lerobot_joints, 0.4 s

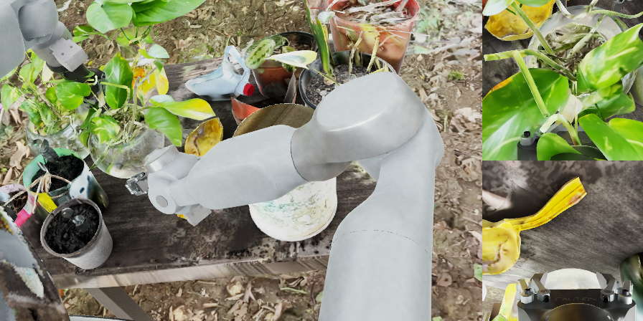R joints -155 -83 92 85 -74 5 -31, 551 212 52, 53 54 -65, -72 70 0, 77. L joints 140 63 -77 -39 -29 -32 65, 658 313 104, 3 -10 -99, -80 59 -8, 0. Camera -4 -198 867, 57 20 -80, 11 -98 -17
{"right_j1.pos": -155.4, "right_j2.pos": -82.8, "right_j3.pos": 91.6, "right_j4.pos": 84.6, "right_j5.pos": -73.9, "right_j6.pos": 5.2, "right_j7.pos": -30.7, "right_grip.pos": 76, "left_j1.pos": 140.2, "left_j2.pos": 63.4, "left_j3.pos": -77.0, "left_j4.pos": -39.4, "left_j5.pos": -29.2, "left_j6.pos": -31.6, "left_j7.pos": 65.4, "left_grip.pos": 0}

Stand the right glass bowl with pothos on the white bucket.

{"right_j1.pos": -154.5, "right_j2.pos": -82.9, "right_j3.pos": 92.7, "right_j4.pos": 84.2, "right_j5.pos": -74.7, "right_j6.pos": 3.8, "right_j7.pos": -30.4, "right_grip.pos": 75, "left_j1.pos": 140.9, "left_j2.pos": 63.8, "left_j3.pos": -77.6, "left_j4.pos": -40.0, "left_j5.pos": -30.4, "left_j6.pos": -32.6, "left_j7.pos": 66.1, "left_grip.pos": 0}
